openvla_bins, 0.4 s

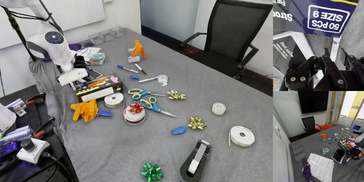R -377 -43 940, -11 51 85, -84 40 -35, 30. Camera 590, -7 -74 -66

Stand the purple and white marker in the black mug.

126 133 130 128 128 128 88
